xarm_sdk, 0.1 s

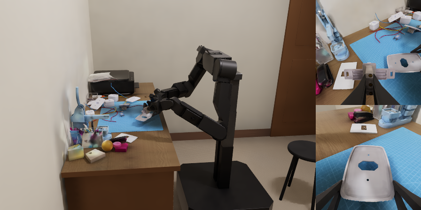R 438 -69 62, 54 71 -44, 81 -59 4, 80. L 444 132 176, 79 -48 -37, -55 -83 -10, 10. Camera 561 1784 803, -10 -93 -34, -99 10 0
right.set_servo_cartesian([438.5, -68.5, 61.7, 174.2, -63.7, 59.2])
right.set_gripper_position(677)
left.set_servo_cartesian([443.9, 132.1, 176.1, -165.4, -67.2, -47.0])
left.set_gripper_position(85)

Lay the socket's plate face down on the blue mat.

right.set_servo_cartesian([439.4, -73.1, 31.4, 180.0, -62.3, 52.3])
right.set_gripper_position(563)
left.set_servo_cartesian([443.2, 128.1, 177.9, -171.2, -56.5, -42.3])
left.set_gripper_position(0)
